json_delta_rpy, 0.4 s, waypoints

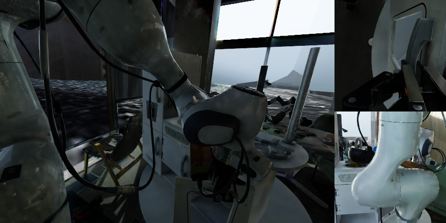R 312 -333 333, 18 9 -98, 92 35 20, 16. Camera -79 -352 687, 86 46 -24, 48 -88 4

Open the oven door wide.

{"arm": {"position": {"x": -33.1, "y": -32.5, "z": 5.0}, "rotation": {"roll": -1.4, "pitch": 0.8, "yaw": 21.0}, "grip": 0.00}}
